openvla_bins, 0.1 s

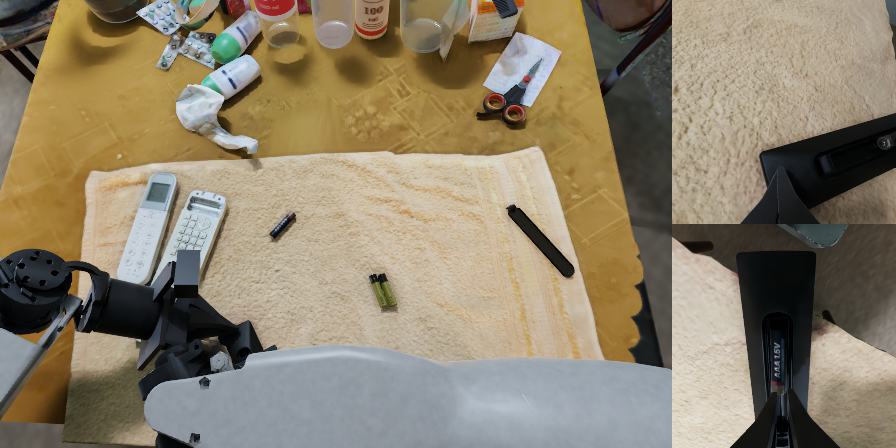R -85 196 505, 4 36 93, -89 44 -13, 7. L -131 127 557, 80 30 52, 13 76 -64, 0. Camera 584, -5 -36 -93

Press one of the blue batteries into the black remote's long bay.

128 128 129 128 128 128 15 128 128 128 128 128 128 0
